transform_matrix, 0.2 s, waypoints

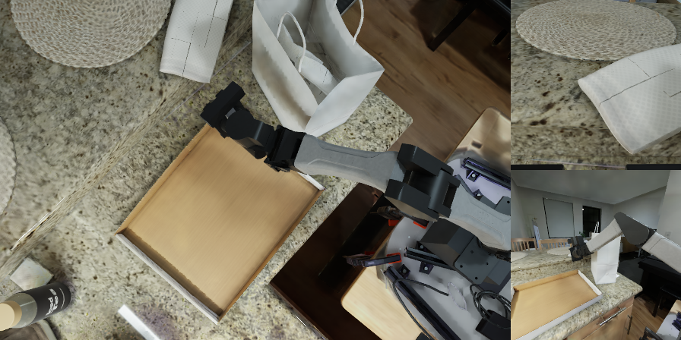R 668 158 130, 93 -8 -35, -7 -100 4, 8. Camera 422 309 1066, 8 -11 -99, -78 -63 0
matrix: 0.352 -0.071 0.933 0.668 0.014 -0.997 -0.082 0.158 0.936 0.042 -0.349 0.130; gripper: 0.008

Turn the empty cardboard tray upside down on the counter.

matrix: 0.514 -0.067 0.855 0.630 -0.013 -0.997 -0.071 0.169 0.857 0.025 -0.514 0.130; gripper: 0.019
